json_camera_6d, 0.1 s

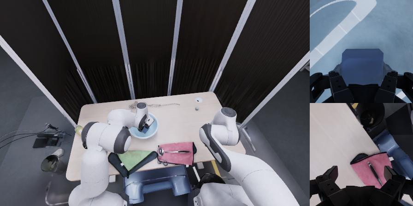R 357 245 944, 1 62 79, -49 69 -54, 85. L -93 222 1257, 0 62 78, -58 64 -51, 60. Camera 1149, 0 -62 -78
{"right": {"position": [0.357, 0.245, 0.944], "rotation": [0.873, 0.381, -0.306, -0.488, 0.689, -0.536], "gripper": 0.085}, "left": {"position": [-0.093, 0.222, 1.257], "rotation": [0.817, 0.449, -0.362, -0.577, 0.639, -0.508], "gripper": 0.060}}

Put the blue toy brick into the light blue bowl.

{"right": {"position": [0.357, 0.245, 0.944], "rotation": [0.874, 0.379, -0.305, -0.486, 0.689, -0.538], "gripper": 0.085}, "left": {"position": [-0.093, 0.222, 1.257], "rotation": [0.816, 0.449, -0.363, -0.578, 0.638, -0.510], "gripper": 0.085}}
